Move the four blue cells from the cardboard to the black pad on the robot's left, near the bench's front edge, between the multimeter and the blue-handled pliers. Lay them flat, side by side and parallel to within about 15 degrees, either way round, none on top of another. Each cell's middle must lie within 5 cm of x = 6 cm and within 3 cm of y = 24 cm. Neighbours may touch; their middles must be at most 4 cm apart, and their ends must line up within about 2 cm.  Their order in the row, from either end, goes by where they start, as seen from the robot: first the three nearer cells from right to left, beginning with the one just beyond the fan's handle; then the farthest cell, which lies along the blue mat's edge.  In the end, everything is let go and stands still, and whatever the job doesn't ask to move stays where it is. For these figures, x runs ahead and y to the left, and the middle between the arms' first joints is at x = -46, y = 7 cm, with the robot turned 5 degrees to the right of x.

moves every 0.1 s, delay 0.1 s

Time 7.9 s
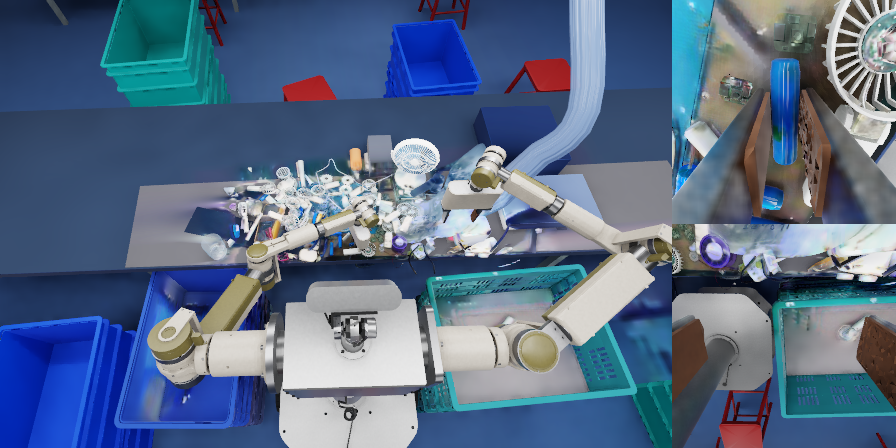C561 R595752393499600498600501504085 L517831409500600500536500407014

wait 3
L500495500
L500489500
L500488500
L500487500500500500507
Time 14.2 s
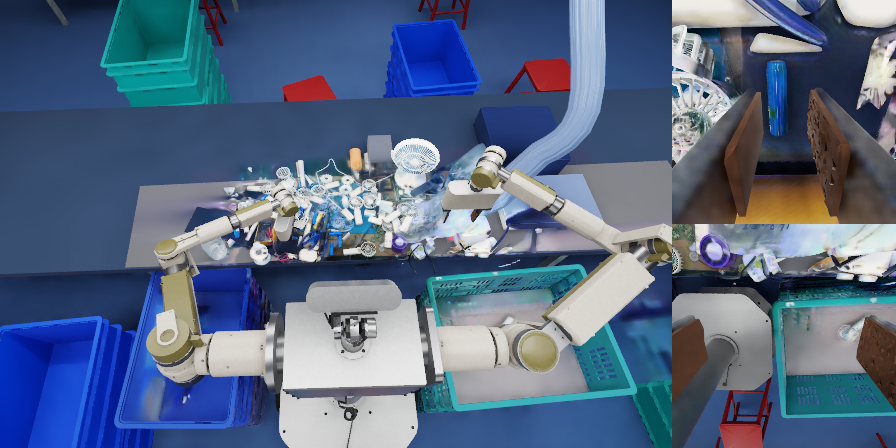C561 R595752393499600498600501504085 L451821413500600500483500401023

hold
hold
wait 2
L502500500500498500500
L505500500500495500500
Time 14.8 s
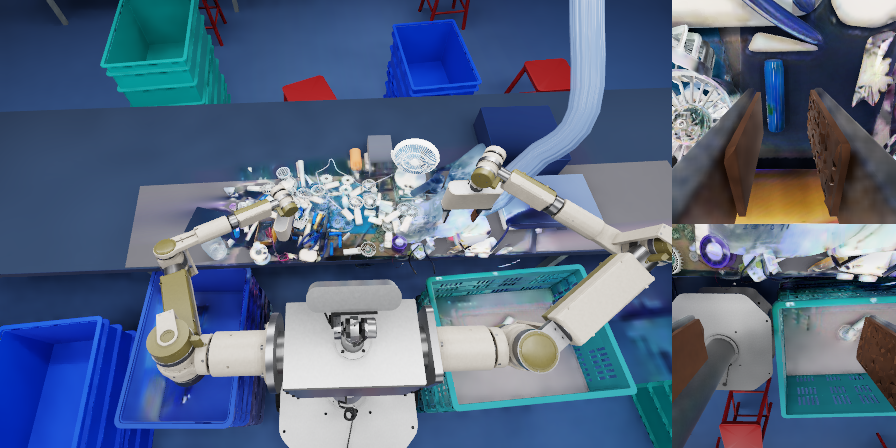C561 R595752393499600498600501504085 L451820413500600500484500401023

L508501500500492500500
L511501500500490500500
L513501499500488500500
L515502499500486500500
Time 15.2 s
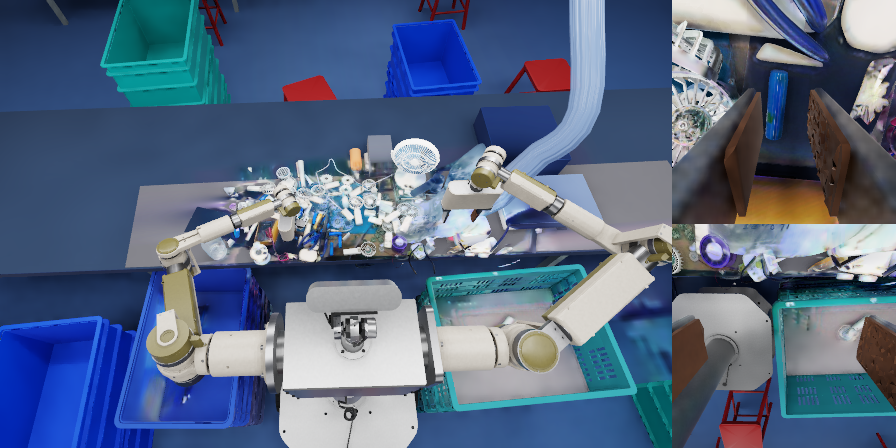C561 R595752393499600498600501504085 L454820413500600500498500400023

L517502499500485500500
L519502499500483500500
L521502498500481500500
L523502497500481500500
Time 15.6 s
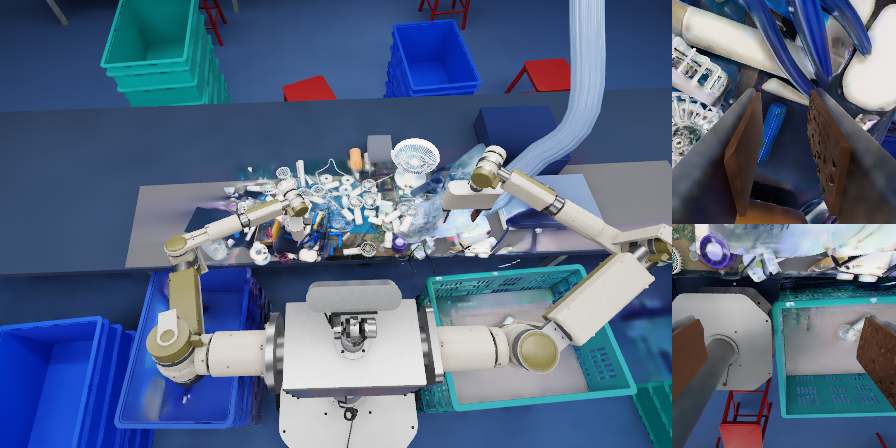C561 R595752393499600498600501504085 L461820413500600500523500403023

L524502497500480500500
L524501496500479500500
L525501496500479500500
L525501495500478500500
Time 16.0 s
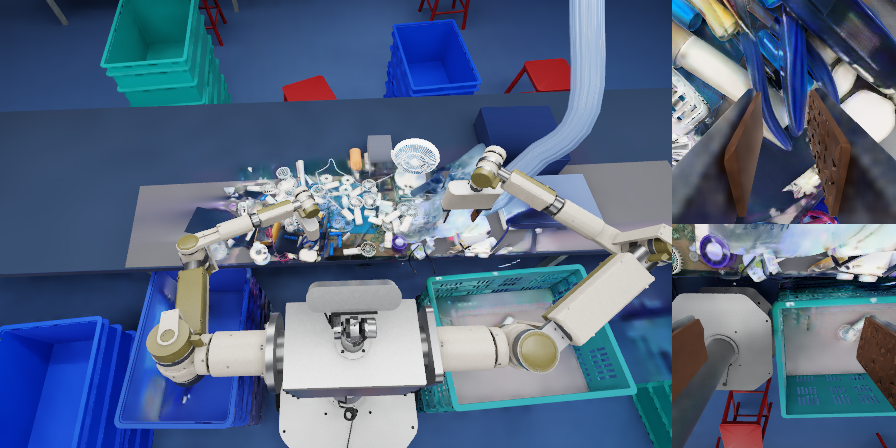C561 R595752393499600498600501504085 L470821412500600500553500415023

L525501495500478500500
L526501495500478500500
L526501494500478500500
L525501493500479500500
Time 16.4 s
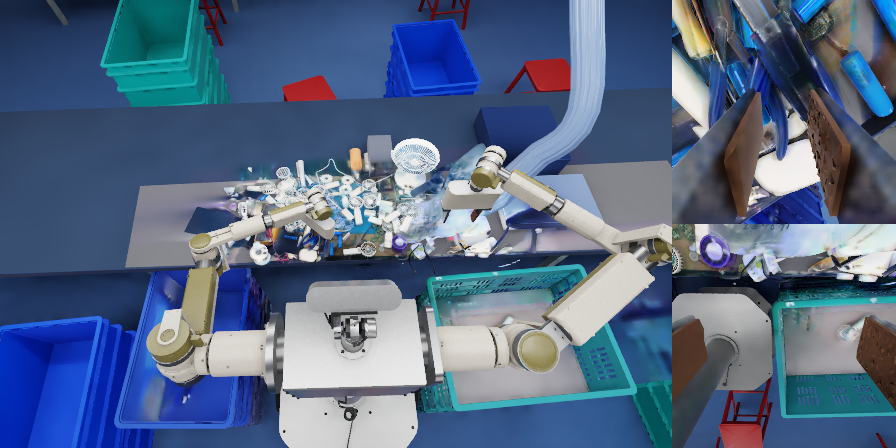C561 R595752393499600498600501504085 L481822411500600500579500439023

L524501493500480500500
L523500493500481500500
L522500493500482500500
L520500493500483500500
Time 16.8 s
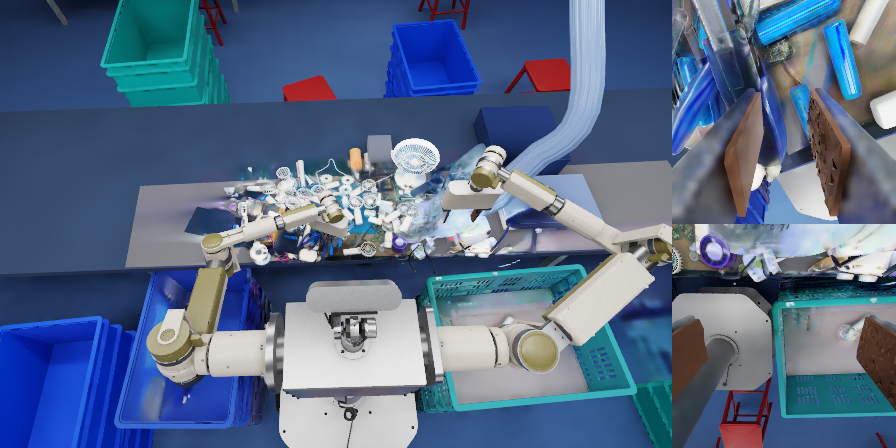C561 R595752393499600498600501504085 L490822408500600500594500466023

L519500493500484500500
L517499494500485500500
L515499494500487500500
L512500495500490500500
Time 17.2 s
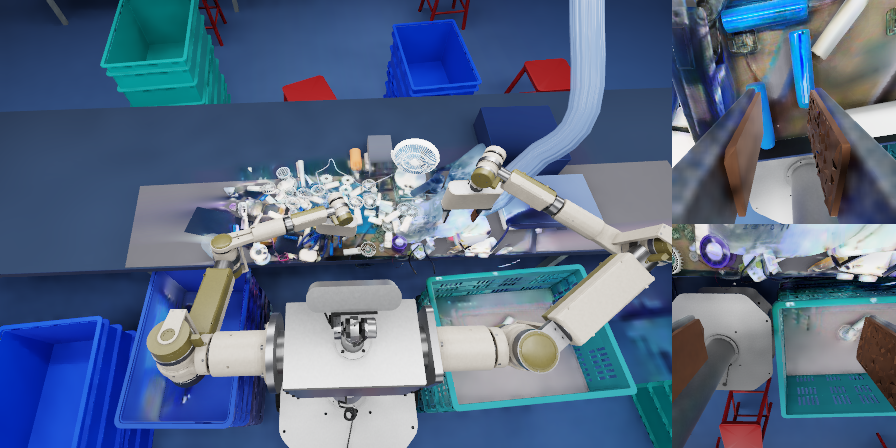C561 R595752393499600498600501504085 L498822406500600500600500490023

L510500496500492500500
L507500497500494500500
L504500498
hold
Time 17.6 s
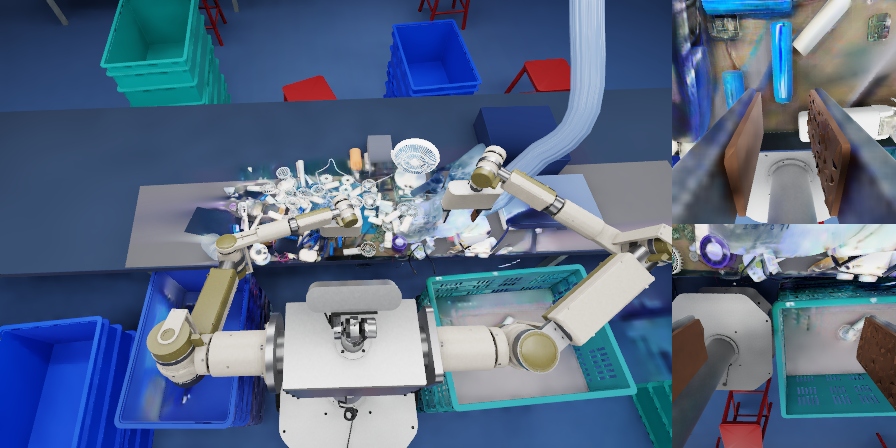C561 R595752393499600498600501504085 L501822405500600500600500501023

hold
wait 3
L500503503
L500507506
L500509506
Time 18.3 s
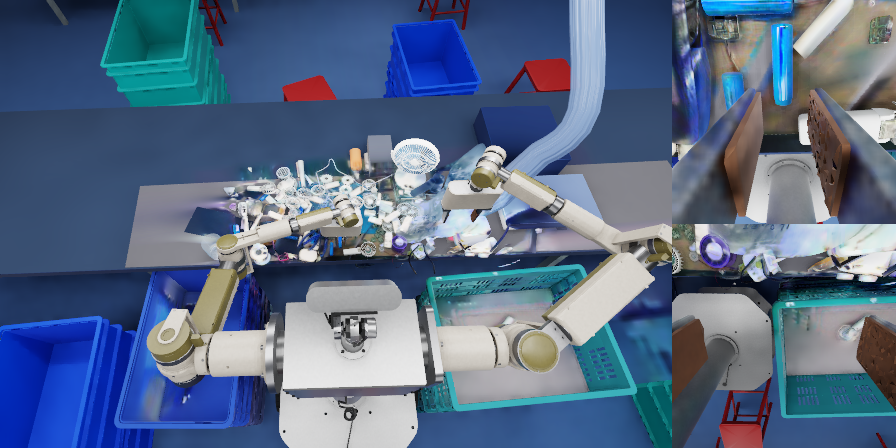C561 R595752393499600498600501504085 L501823405499600500600501502023

L500509505500499500500
L499510503
L500511501
L500511500
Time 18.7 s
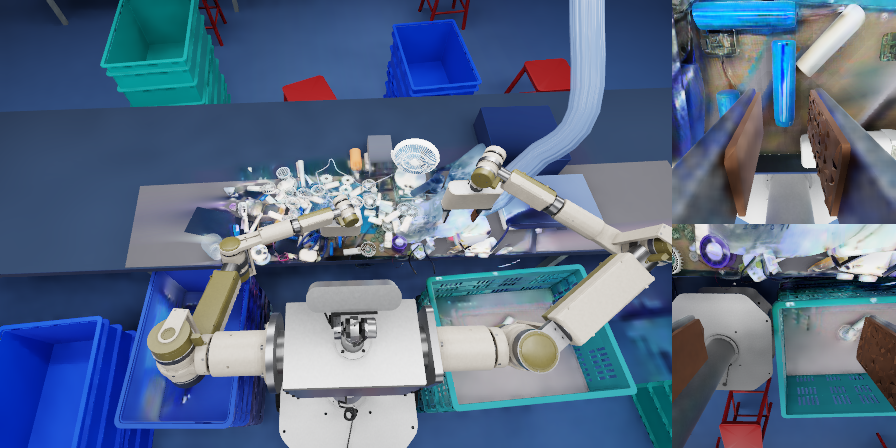C561 R595752393499600498600501504085 L501827407499600500600501503023

L500510499
L500508499
L500507500
L500504500500500500486
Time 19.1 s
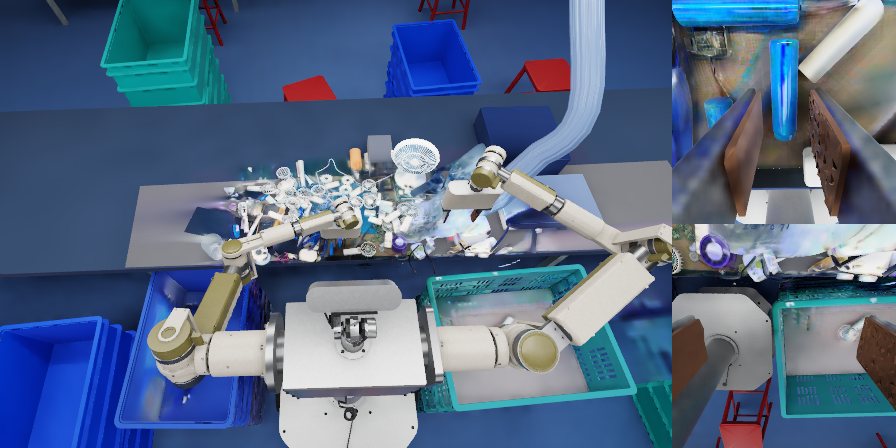C561 R595752393499600498600501504085 L501830407499600500600501503023

L500501500500500500486
L501500500500500500495
hold
hold
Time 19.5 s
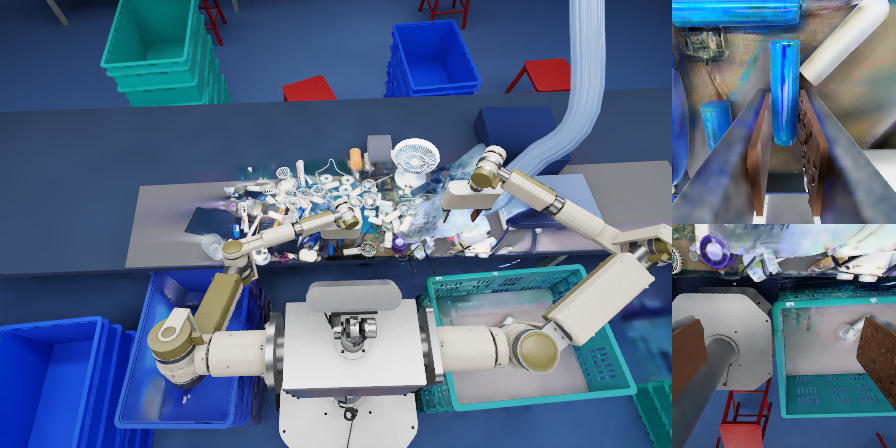C561 R595752393499600498600501504085 L501831407499600500600501503013

hold
L500494500
L500489500
L500488500
L500487500
L500486501
